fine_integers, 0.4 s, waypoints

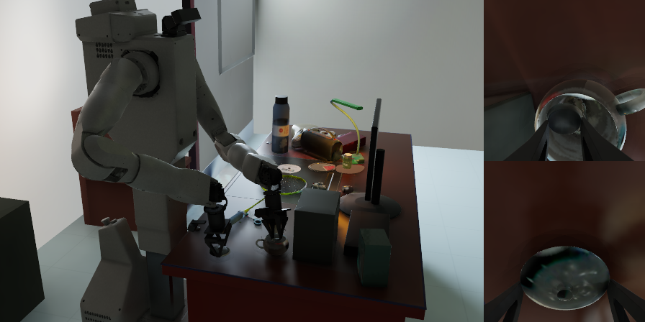R 383 -272 33, 11 1 -99, -11 99 0, 73. L 556 -179 68, 22 -34 -91, -95 12 -28, 27. Camera 963 -1655 905, -32 88 -34, 94 34 0
38271,-27237,3329,-1618,30258,88,7320,55642,-17947,6818,19465,-23158,6410,2704

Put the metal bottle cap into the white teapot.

38197,-27264,3275,-1656,30259,100,7003,55346,-18166,5743,19488,-23213,6268,4048
